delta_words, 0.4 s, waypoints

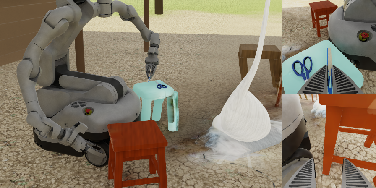R -217 873 1495, 73 60 33, 42 -1 -91, 75. L 61 672 2207, -15 69 -71, -98 0 21, 9. Camera 1060, 0 34 94, 100 0 0

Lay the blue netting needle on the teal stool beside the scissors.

R right 17 down 13 away 7 tipaway 0 open 1 L left 2 down 22 near 1 tipnear 1 tipleft 1 close 6
